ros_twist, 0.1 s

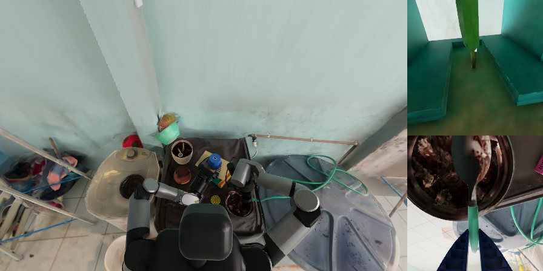R 304 -299 127, -6 -33 -94, 94 -33 5, 13. L 518 -88 179, 83 -52 19, 52 85 2, 80. Camera -51 -15 1063, 67 0 -75, 2 -100 1

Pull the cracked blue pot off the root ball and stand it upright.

right_twist: {linear: {x: -0.031, y: 0.001, z: -0.026}, angular: {x: -0.02, y: 0.10, z: 0.02}}
right_gripper: {position: 0.000}
left_twist: {linear: {x: 0.000, y: 0.000, z: 0.000}, angular: {x: 0.00, y: 0.00, z: 0.00}}
left_gripper: {position: 0.039}
